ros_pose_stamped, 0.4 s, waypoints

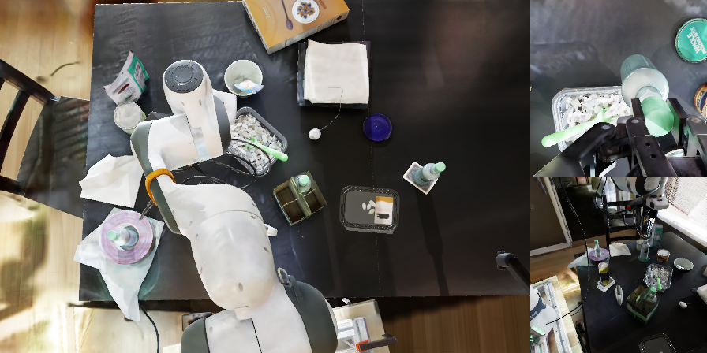R 619 66 269, -1 4 -100, 84 54 1, 26. Camera 283 -24 1352, 18 -4 -98, -20 -98 0
pose: {position: {x: 0.6193, y: 0.0662, z: 0.2691}, orientation: {x: -0.479, y: -0.877, z: -0.015, w: 0.014}}
gripper: {position: 0.0260}

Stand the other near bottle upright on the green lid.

pose: {position: {x: 0.7044, y: 0.1593, z: 0.2082}, orientation: {x: -0.447, y: -0.895, z: 0.000, w: 0.004}}
gripper: {position: 0.0000}
